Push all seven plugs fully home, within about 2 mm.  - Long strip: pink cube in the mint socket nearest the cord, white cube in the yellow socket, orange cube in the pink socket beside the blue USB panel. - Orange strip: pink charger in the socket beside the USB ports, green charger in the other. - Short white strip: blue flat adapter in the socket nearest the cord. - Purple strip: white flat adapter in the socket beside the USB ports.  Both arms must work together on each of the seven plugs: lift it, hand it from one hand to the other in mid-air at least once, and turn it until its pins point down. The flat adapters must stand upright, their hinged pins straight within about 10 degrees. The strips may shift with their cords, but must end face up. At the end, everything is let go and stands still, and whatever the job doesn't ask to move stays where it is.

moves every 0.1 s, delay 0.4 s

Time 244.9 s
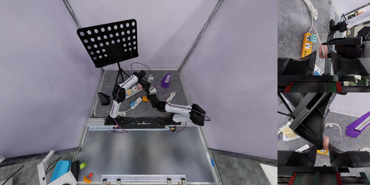C561 R529695356482528594598494520042 L530694355577550460510429430051

hold
hold
hold
hold
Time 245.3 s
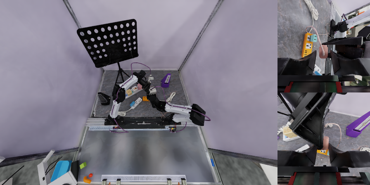C561 R529695356482528594598494520042 L530695356577550461510430429051

hold
L500500500499500500463
L500499500499500500463
L500499500499500500474
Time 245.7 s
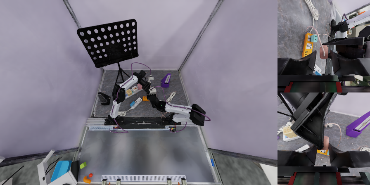C561 R529695356482528594598494520042 L530695356577551462510431428051

L499500501500500500488
R500500500500500500522 L500500501500500500488
R500500500500500500522 L499500501500500500488
R504503500499502499519 L498502500501501501490
